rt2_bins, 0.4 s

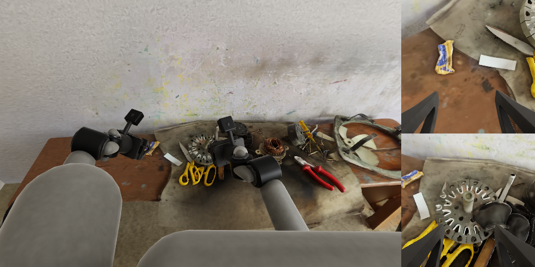R 507 19 139, 75 42 -52, 45 -89 -7, 54. L 510 280 134, 58 -27 -77, -43 -90 -1, 59. Base. Camera 63 61 655, 70 2 -72, 1 -100 -1

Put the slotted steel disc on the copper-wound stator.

0 154 145 107 132 128 127 100 128 128 128 128 128 128 84 128 128 128
